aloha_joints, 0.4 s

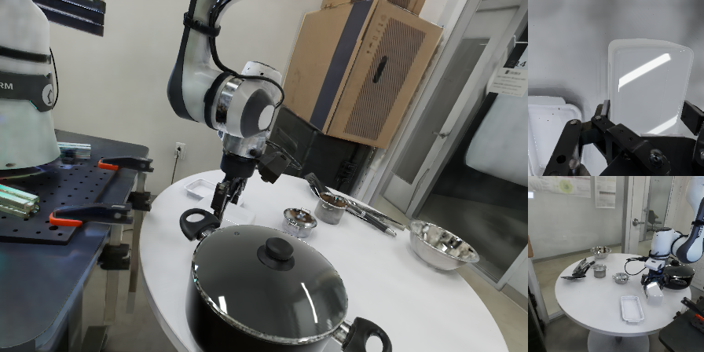R joints -19 35 13 -142 -67 171 -91, 395 46 50, 0 -1 -100, -49 -87 1, 79. Camera 270 -510 397, 30 88 -36, 94 -21 28
[-0.336, 0.618, 0.235, -2.480, -1.165, 2.993, -1.592, 0.97]

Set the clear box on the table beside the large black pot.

[-0.338, 0.619, 0.235, -2.483, -1.172, 3.002, -1.585, 0.48]
